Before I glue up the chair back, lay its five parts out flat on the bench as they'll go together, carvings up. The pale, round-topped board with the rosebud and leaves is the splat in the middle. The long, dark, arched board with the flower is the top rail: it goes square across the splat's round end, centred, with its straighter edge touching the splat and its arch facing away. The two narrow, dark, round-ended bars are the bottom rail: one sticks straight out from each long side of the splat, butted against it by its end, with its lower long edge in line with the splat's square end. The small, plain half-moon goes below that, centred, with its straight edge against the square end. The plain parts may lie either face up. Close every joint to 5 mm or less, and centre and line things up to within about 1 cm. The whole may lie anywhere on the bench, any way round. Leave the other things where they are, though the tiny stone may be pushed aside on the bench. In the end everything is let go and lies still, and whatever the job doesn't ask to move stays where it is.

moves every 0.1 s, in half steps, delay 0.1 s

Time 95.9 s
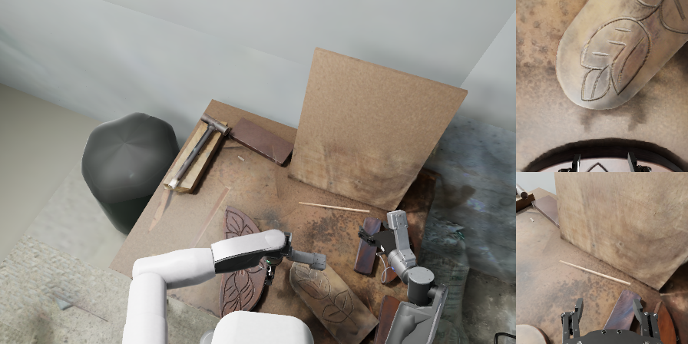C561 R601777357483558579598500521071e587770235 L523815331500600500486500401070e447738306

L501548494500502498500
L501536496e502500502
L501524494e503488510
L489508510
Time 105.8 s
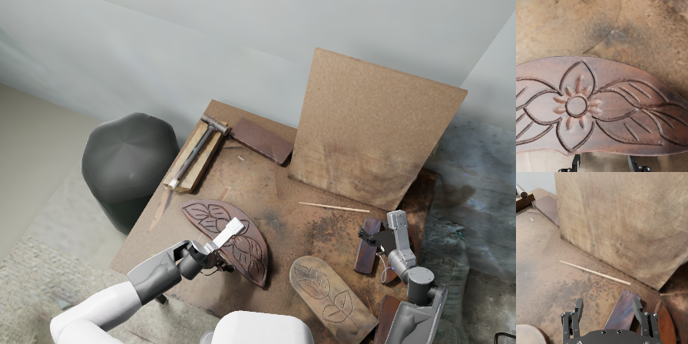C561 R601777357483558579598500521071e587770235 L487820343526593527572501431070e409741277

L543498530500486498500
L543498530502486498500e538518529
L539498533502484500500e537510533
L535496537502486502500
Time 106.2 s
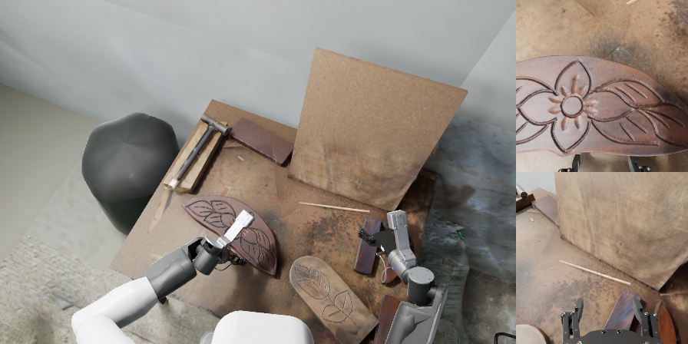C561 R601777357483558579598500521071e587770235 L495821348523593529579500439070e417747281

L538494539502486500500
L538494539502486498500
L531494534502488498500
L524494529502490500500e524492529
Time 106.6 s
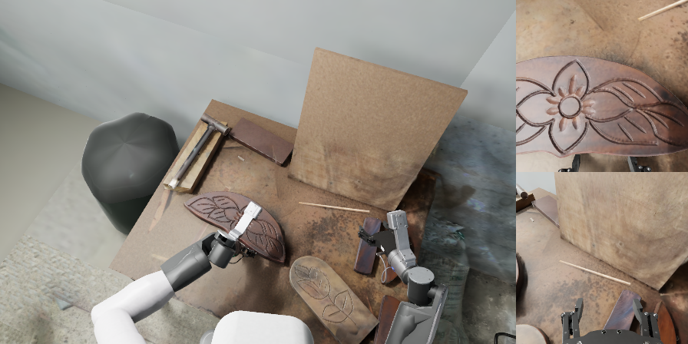C561 R601777357483558579598500521071e587770235 L502821355520593531585500447070e425749285

L513496518e510486525
L502494512
L499496506
L499496506
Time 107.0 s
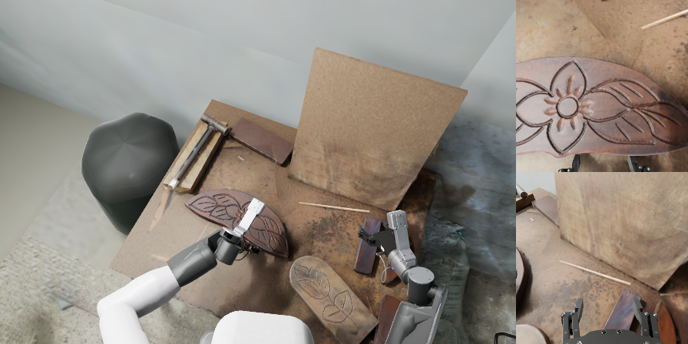C561 R601777357483558579598500521071e587770235 L504821356519593532586500449070e427749288

L499496506
L499496506
L499496506
L499498504
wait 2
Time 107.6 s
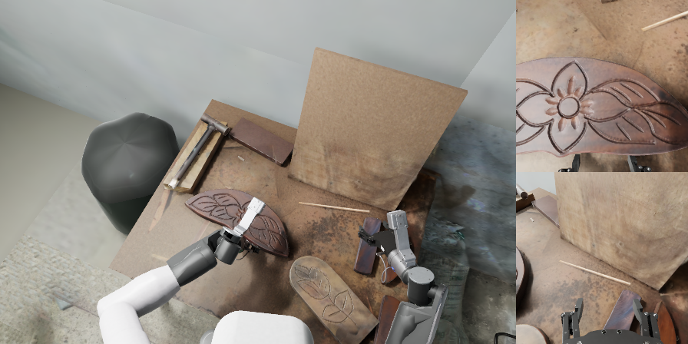C561 R601777357483558579598500521071e588769235 L504820357519593533586500449070e428749289

hold
R499504496498490500500 L512498514500492500500
R499506492496480499500 L524498529500486500500
R504514483489464493500 L533496536500484498500
R503518475487448492500 L533496536500484498500
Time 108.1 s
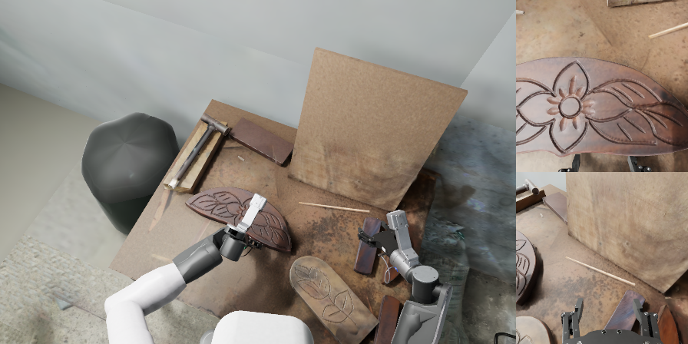C561 R599779355470561573593501537071e597766236 L507820362516593534590501456070e433750291

R508520473486442490500 L531496536500486498500e544494526
R510522472484440488500 L529498536500486498500e542492528
R509522475486440486500e610410535 L524498539500486500500
R509520477490440485500e597406543 L525498537500486500500
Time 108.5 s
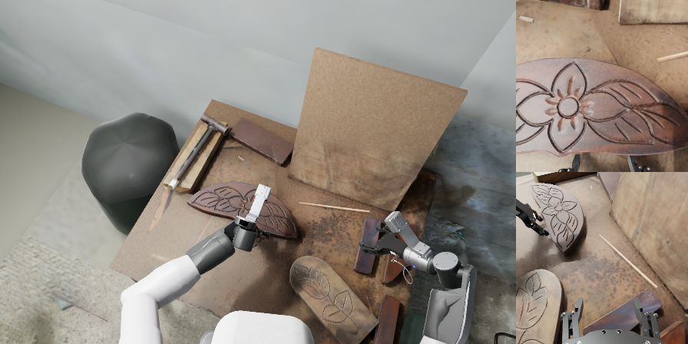C561 R597782350446569548567501574071e616753241 L512820369513593536594500466070e443750295

R514526472489440479500 L525498537500484500500
R511520474489440481500 L526498539500484500500
R511518476493438481500e564372568 L526498539500486498500
R519518475495438478500 L522498541500486498500
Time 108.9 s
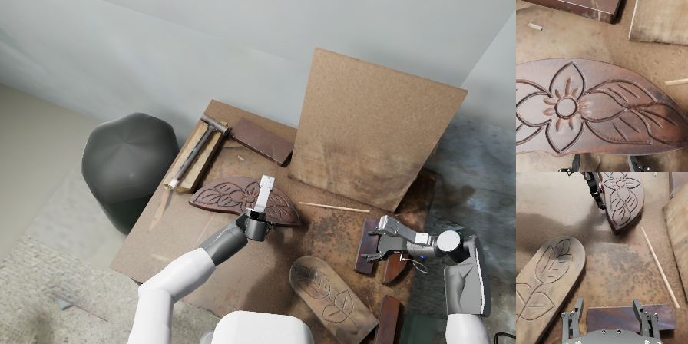C561 R597788343439577517527500596071e631733252 L517820377508592537597500477070e454748299

R517516475499436478500e523388580 L520498542500484500500
R518514473501432478500e508392584 L520498542500484500500
R520518467502426473500e499400577 L517498532498488498500
R523522460506420469500e493416568 L512498525498492500500
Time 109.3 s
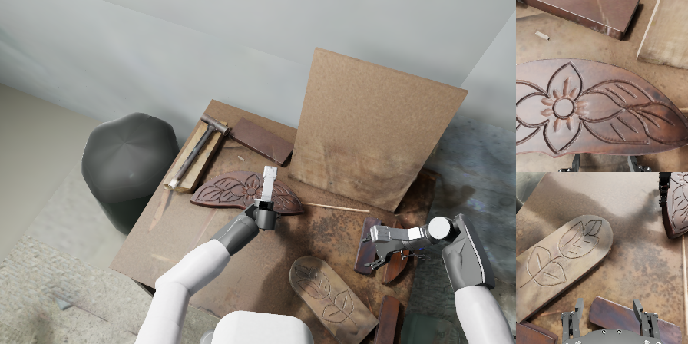C561 R596793338446584494490500599071e635717263 L520820385505593537599500487070e463744302

R521534447513424462500e500436528 L506498513
R514544438518434457500e511460490 L505498503
R499550421519456461500
R492556416523468462500
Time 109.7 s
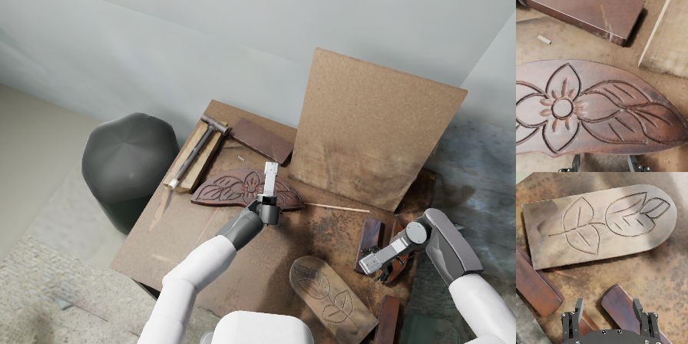C561 R600802326479597487447500585071e636708264 L521819387503593537599501489070e467742304

R493552420518478471500 Le491492507
R488544427513488480500 Le491490507
R495530450510494484500 L495500505
R493520463507496491500
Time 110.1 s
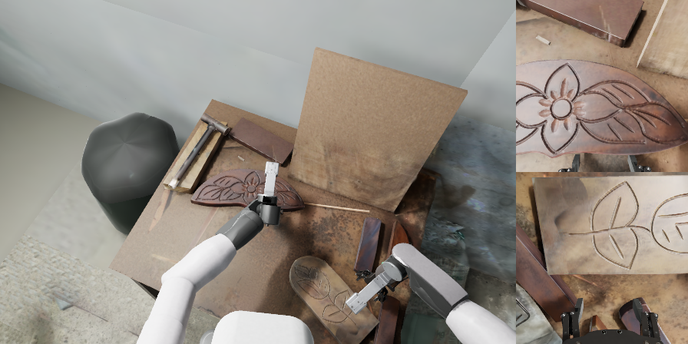C561 R599811313498600498438500578071e639706256 L521819387504593538599501489070e466741305

R498510484503498495500
R499506490
hold
hold
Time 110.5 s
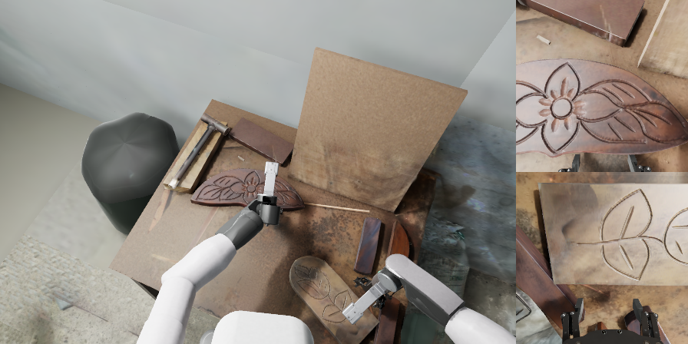C561 R599812312500600500437500578071e639706254 L521819387504593537599500489070e466741305

hold
hold
R502518498 L497496490
R502536498 L498490482
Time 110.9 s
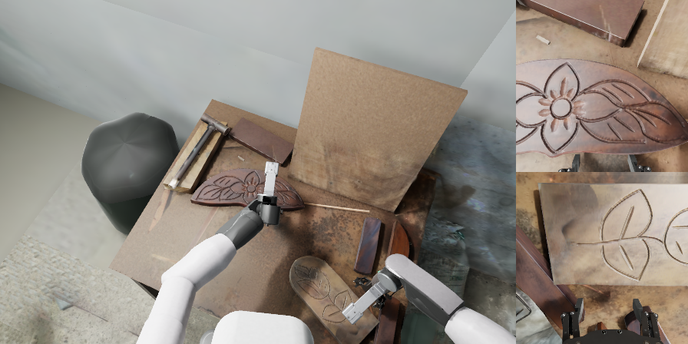C561 R599813312500600500437500578071e639707255 L521818387503593538599501489070e465741305

R501546496 L500464484
R502546498 L501438492
R502534498 L482440474502524498500
R502522498 L461456449502548498500
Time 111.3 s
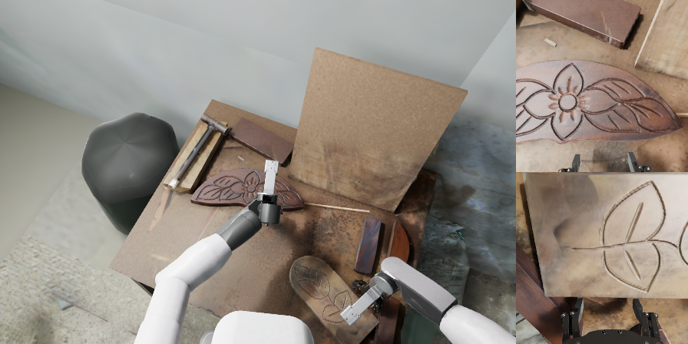C561 R599822311500600500437500578071e638709258 L520808383507593537598500482070e456742304

R495510497 L436486430500560500500
R491502493 L433500423500566500500
R481498480500506500500 L428504421500568502500e362440481
R476496471500512500500 L426504421501568504500e375414487
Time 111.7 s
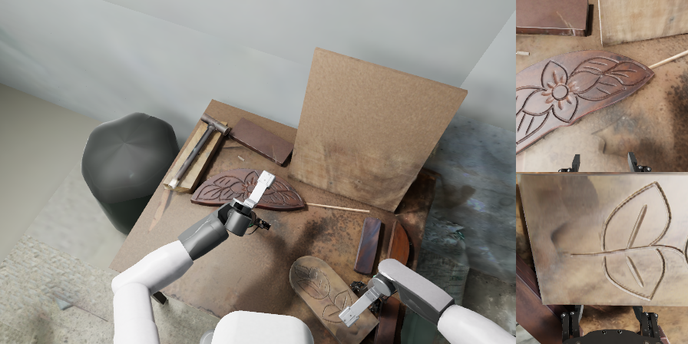C561 R598823310501600500439500579071e638710258 L509807367525592529579498439070e431737300

R470498462500516502500 L423496428503570506500
R468498458498516502500 L423496426501570504500
R466498458498516502500 L424498420500572502500
R464500461498518500500 L420500420501570504500
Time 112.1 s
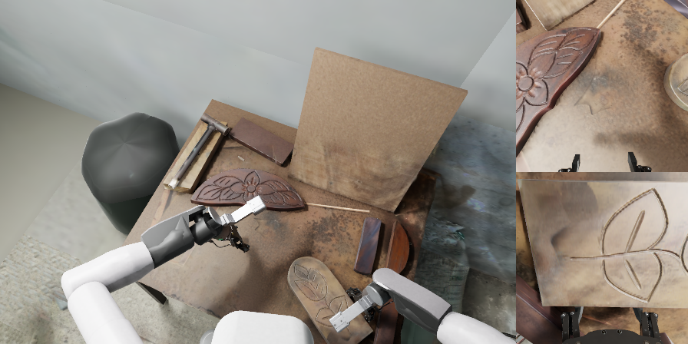C561 R592822303500600501449500586071e638710256 L496806352537592515537500407070e412720296

R462500461498518500500 L423500424501568504500
R461500463500516502500 L429498427500568502500
R459500465500516502500 L429498427500566502500
R459500463498518502500 L431498427500566502500
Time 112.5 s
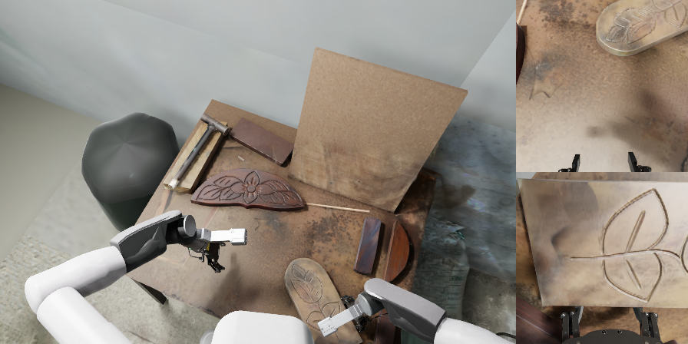C561 R586822297501600501462500592071e638711256 L481806336538592495486501401070e402709289

R455500466498516502500 L433498426500566502500e475492465
R455500468498516502500 L433498426500566502500e477496467
R453498470498516502500 L437500426498566500500
R454498472498516502500 L437500424498568500500
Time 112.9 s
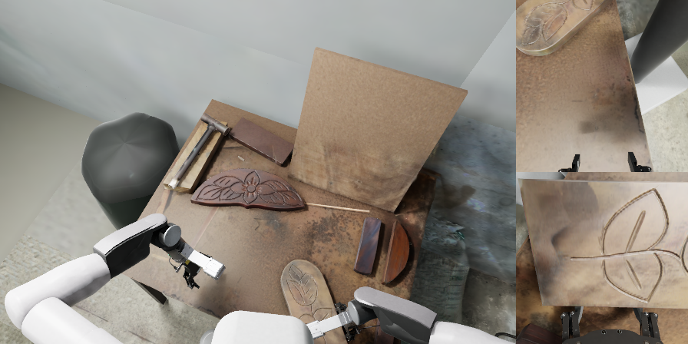C561 R578822291501600500475500597071e637714258 L467806320530593477439500421070e397706283

R452498474500516502500e491530507 L436498428500566500500
R452498476500516502500e489534508 L435498426500566500500
R448500475498518502500 L439498428500564500500
R448500477498516502500 L444498429498562500500
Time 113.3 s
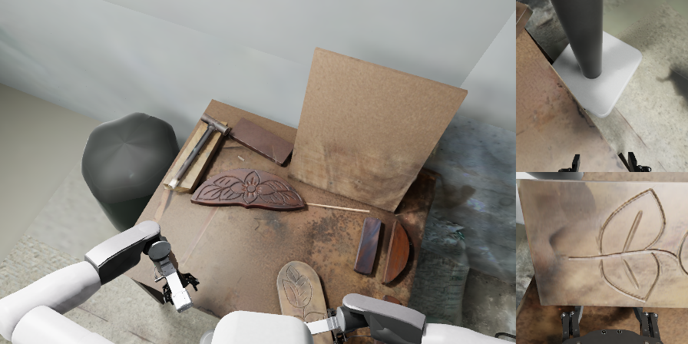C561 R570822286501600500489500599071e635719260 L453806305515593466408500461070e394705278

R449498481501516504500 L454498442498552500500
R449498481500516502500 L463498453500542500500
R449498483500516502500 L475498467500530500500
R447500485499514508500 L485498476500518498500
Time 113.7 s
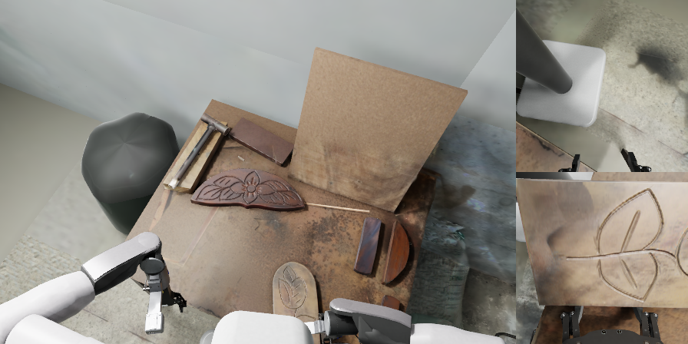C561 R561822283501600500502500600071e632725264 L445805294503593463400500492070e392703274

R466498489498510502500 L492500489500508498500
R468498490499512496500e462454618 L499500496e503486508
R460496504505516493500e449462630 Le504484514
R455494508505518491500e443486611
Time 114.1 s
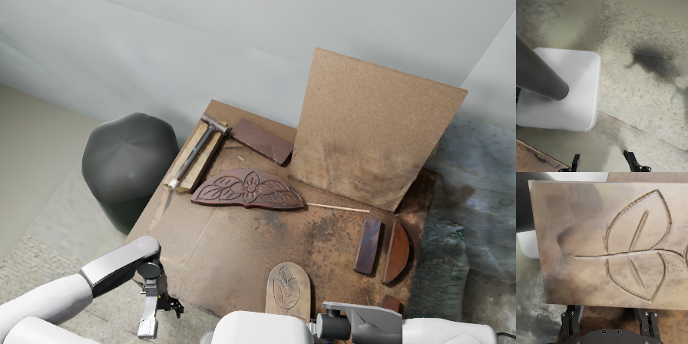C561 R553822280496600498510503599071e628727271 L444805293502593462400501496070e392702273

R456496506505522491500e443508585
R450496505505522491500e445528558
R446498503503522495500e449540539
R442498502502520500500
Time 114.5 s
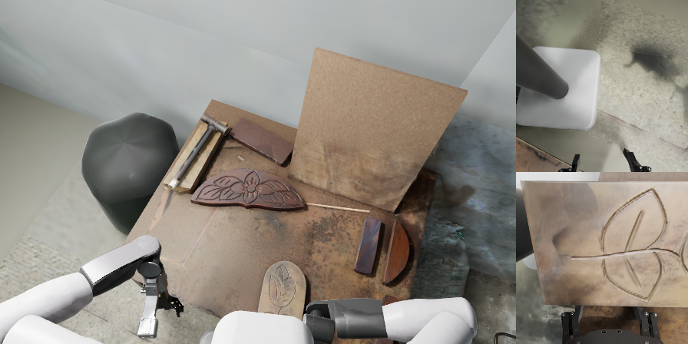C561 R544822280500600500525500597071e619729282 L444805293502593462400501496070e392701274

R444500502500518502500 Le503488510
R448500503500518502500 Le503486510
R448500505502518502500e448498548
R448498507502516502500e445488556
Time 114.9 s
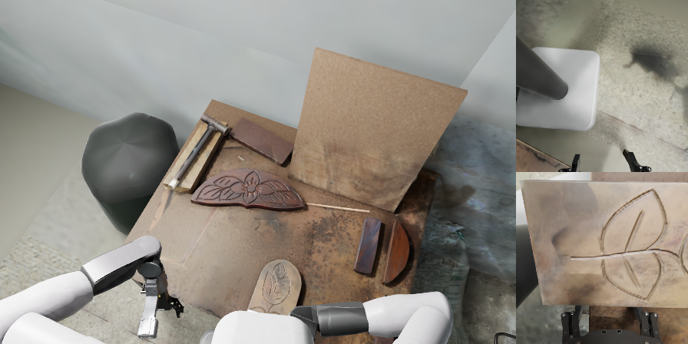C561 R534822279499600499540502592071e611735288 L444805293502593463400500496070e393700275

R454496518504514499500
R462498517502514500500
R467498513502510500500e462486534
R483498506e474482528
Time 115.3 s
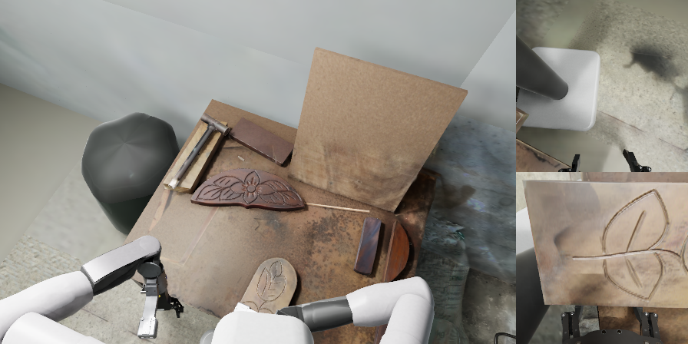C561 R526822281500600499549501587071e603734295 L444805293502593462400500496070e393700275

R495498509
R499500506
hold
hold
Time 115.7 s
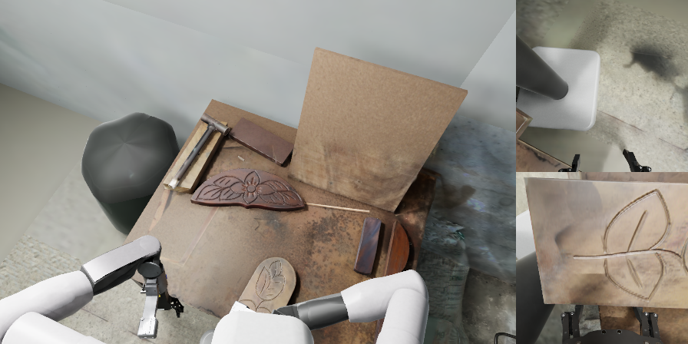C561 R525822281500600500548500588071e601732297 L444805293502593462400500496070e393700275

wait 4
R514500512
R527500522
R535502537
R534502544e523460505
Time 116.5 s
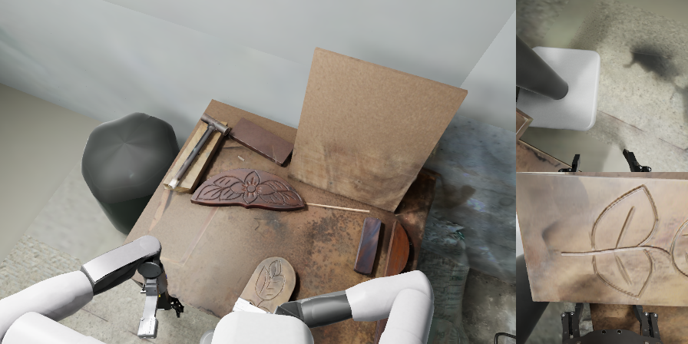C561 R529822286499600500548500588071e604729297 L444805293502593462400500496070e393700275

R533502552e519456507
R536502556
R538504553500500498500
R535504550
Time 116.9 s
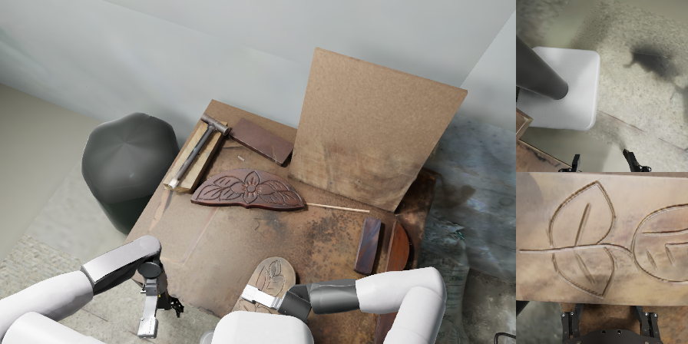C561 R535822296499600500547500588071e608723297 L444805293502593462400500496070e393700275

R533502552e513462504
R533502550500500500500e507458509
R521500537
R504498518
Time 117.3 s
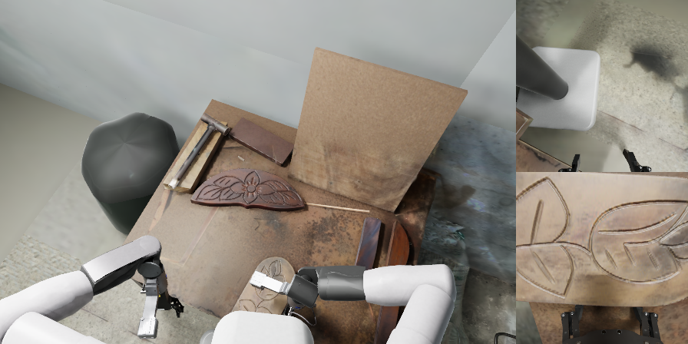C561 R540823306499600501547500588071e609717298 L444805293502593462400500496070e393700275

R483498510498494498500
R472496520500488498500e458476534
R465496527500486500500e451468539
R466494533502484500500
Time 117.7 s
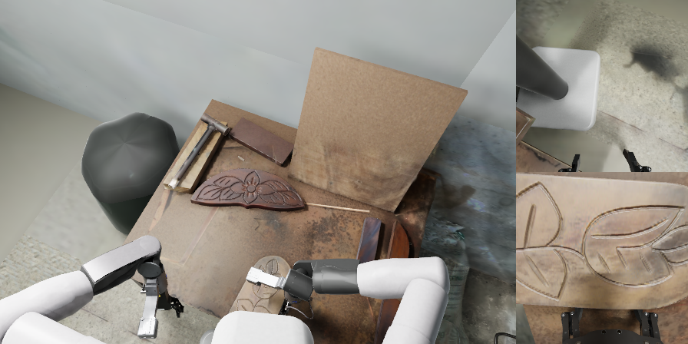C561 R535822309500600499541501591071e603715302 L444805293502593462400500496070e393700275

R466498533502484500500
R463500527500484500500
R469498521500488500500e451472525
R474498516500490500500e455466522
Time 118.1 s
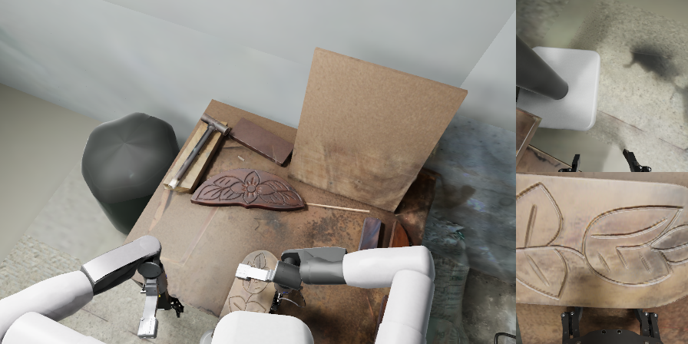C561 R528822314499600499532501595071e596712307 L444805293502593462400500496070e393700275

R491498511502494498500
R499500504
hold
hold
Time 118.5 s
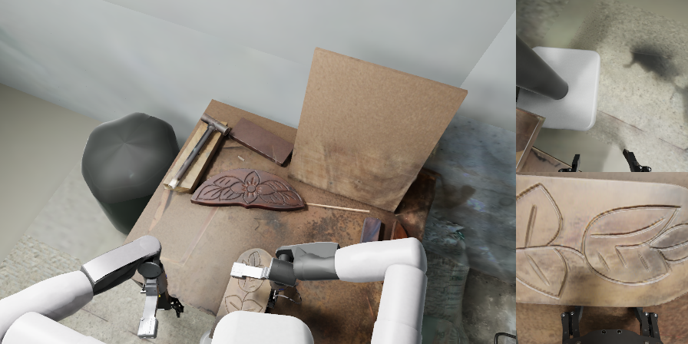C561 R527822316500600500529500596071e591708309 L444805293502593462400500496070e393700275

hold
R487500508500494500500
R472498518500488500500
R463496523500486500500
R463496521500486500500e448476515
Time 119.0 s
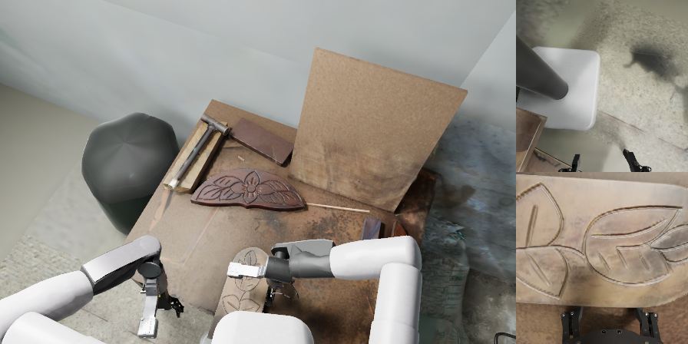C561 R522822318500600500523500597071e586707311 L444805293502593462400500496070e393700275

R472498516500488500500e455476512
R482498515502490500500
R491500509
R496500503
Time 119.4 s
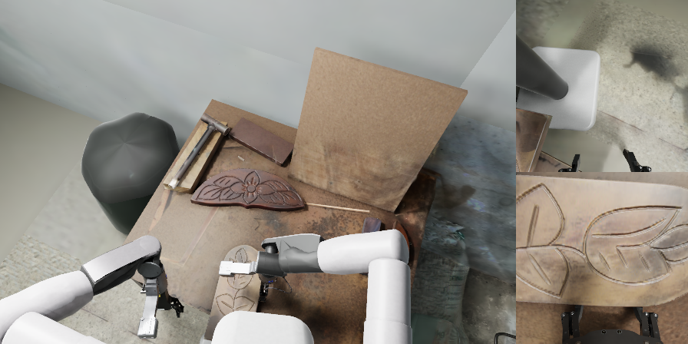C561 R518822320500600500516500599071e580705312 L444805293502593462400500496070e393700275

hold
hold
R508494499 L519502491500502500500
R518490498 L536506483500504498500
R516460500 L573510462499508494500
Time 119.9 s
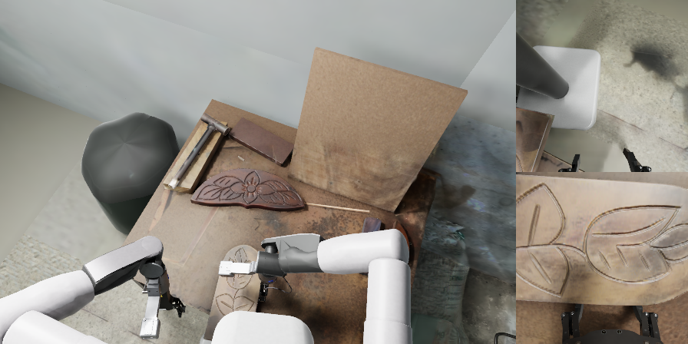C561 R519820320499600500516500599071e581702312 L447806292502593463400501497070e394700278

R508434499 L600514448499510492500
R528438512501486496500 L616516437497514490500
R559458520501474490500e509430493 L618516435497514492500
R597482527500462484500e509432491 L615516438497514492500
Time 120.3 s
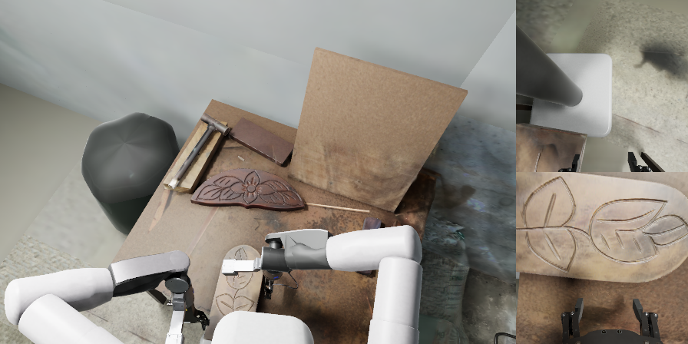C561 R525810321503600499506501600071e584693311 L469809282504593463400506503070e401704288

R612494537501452480500 L611514438497512490500
R624502535503452477500 L592512449497510492500
R624502537507450479500e532472485 L577510455497510494500
R624502533507448479500e548488483 L552506471497506496500
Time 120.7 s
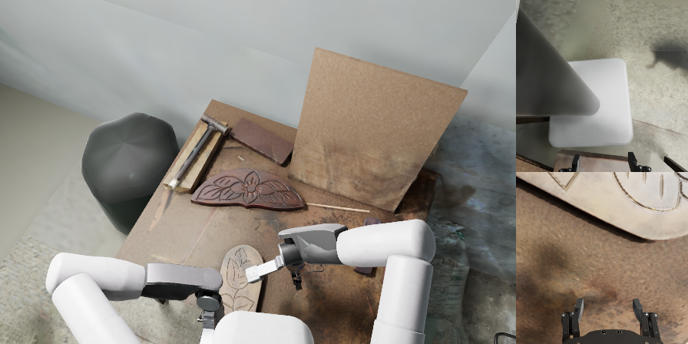C561 R548810330516598507467499594071e587683309 L488812273506592462401511510070e412711300

R619506526505452481500 L533504477
R621504526508452483500 L515504490
R623504527510450483500e615532454 L505500493
R620510522510454486500
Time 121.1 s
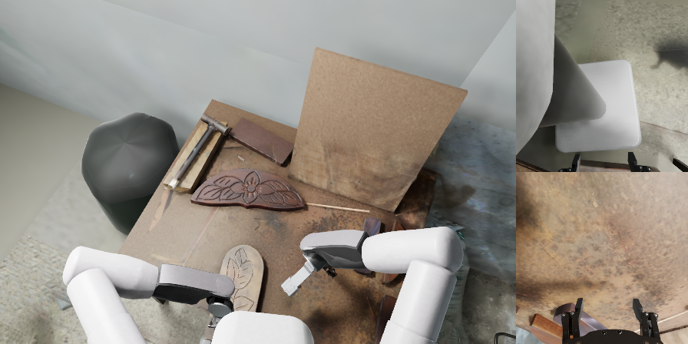C561 R573810338524594523432500573071e602684302 L493812271506592462401512511070e417713303

R618512518511454488500
R615510514511458490500e616546405
R607512513511462492500e601542399
R586510510509470495500
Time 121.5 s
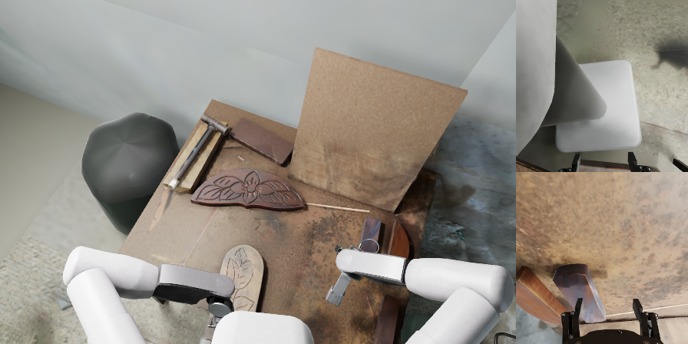C561 R594811345520589541410500543071e623691287 L493812270507592461401512511070e417713303

R572508508508478497500
R549504507506484497500e535520445
R537504503504492499500e526522456
R516504500
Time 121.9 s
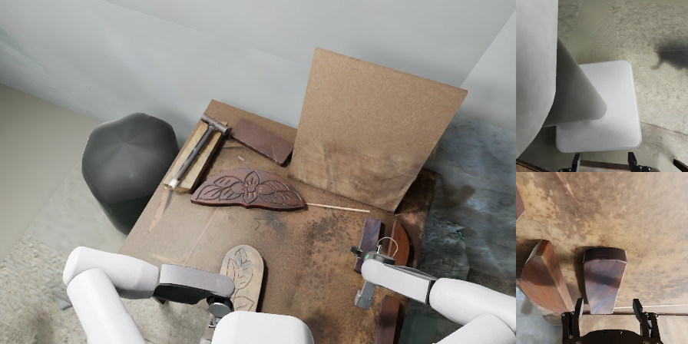C561 R605812347515587547405501530071e632695276 L493812270507592461401512511070e417713303

R508502497 Le503492506
Le503492506
hold
hold
